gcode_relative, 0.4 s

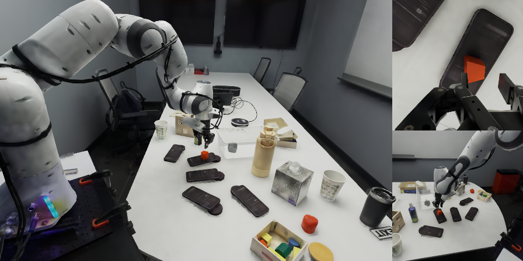R 676 172 106, 7 5 -100, -20 98 3, 44. Camera 83 -608 653, 52 74 -43, 83 -56 3

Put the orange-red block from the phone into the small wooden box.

G91 G1 X-0.1 Y1.5 Z-9.8 A-0.2 B0.1 C0.0 S44.4
